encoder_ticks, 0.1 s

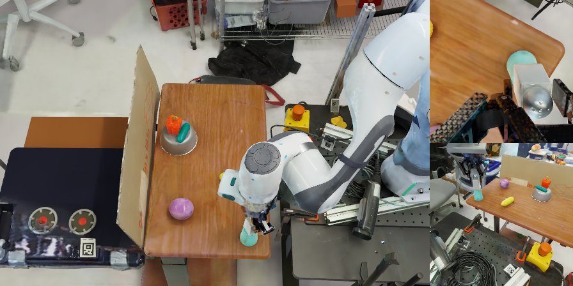R joints 5 9 22 -135 -7 141 1, 452 229 115, -2 -2 -100, -51 86 -1, 45. Camera 517 695 1250, 4 -52 -85, -100 -8 0
2106,2145,2296,518,1972,3650,2059,45

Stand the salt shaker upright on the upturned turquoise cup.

2100,2074,2303,514,2025,3605,2026,55
